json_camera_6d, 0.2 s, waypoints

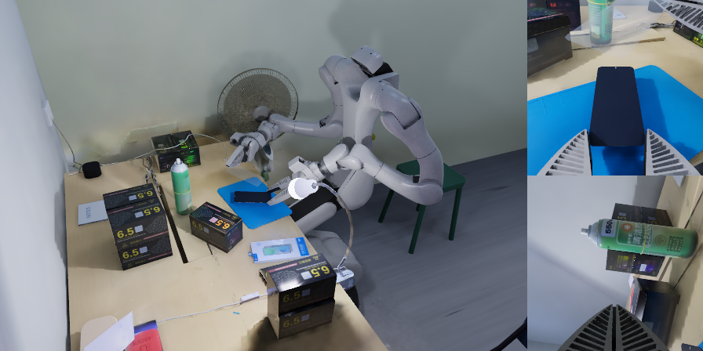R -138 -45 1665, -48 49 -73, -13 78 61, 0. L 30 85 1682, -80 47 37, -1 -63 78, 62. Camera 1062, 0 -83 -56
{"right": {"position": [-0.138, -0.045, 1.665], "rotation": [-0.869, -0.385, 0.312, -0.125, 0.780, 0.613], "gripper": 0.000}, "left": {"position": [0.030, 0.085, 1.682], "rotation": [-0.598, -0.620, -0.508, -0.006, -0.630, 0.776], "gripper": 0.062}}

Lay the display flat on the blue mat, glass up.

{"right": {"position": [-0.138, -0.045, 1.665], "rotation": [-0.866, -0.392, 0.309, -0.130, 0.775, 0.618], "gripper": 0.000}, "left": {"position": [0.026, 0.083, 1.700], "rotation": [-0.616, -0.524, -0.589, -0.178, -0.635, 0.751], "gripper": 0.052}}
